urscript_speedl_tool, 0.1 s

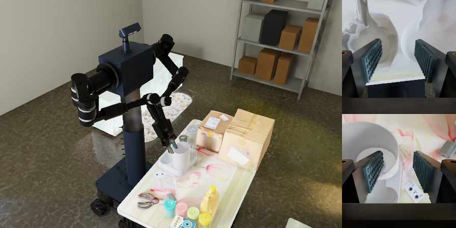R 15 1198 1376, 44 87 -24, -48 0 -88, 41. L 8 1332 1533, 28 94 -20, -59 1 -81, 45. Camera 1400, 0 56 83, 100 0 0

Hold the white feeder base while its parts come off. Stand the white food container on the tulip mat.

speedl(in_tool([-0.001, 0.004, 0.066, 0.00, 0.00, 0.00]), a=5) # right
rq_move(127) # right
speedl(in_tool([0.003, -0.001, 0.044, 0.00, 0.00, 0.00]), a=5) # left
rq_move(119) # left
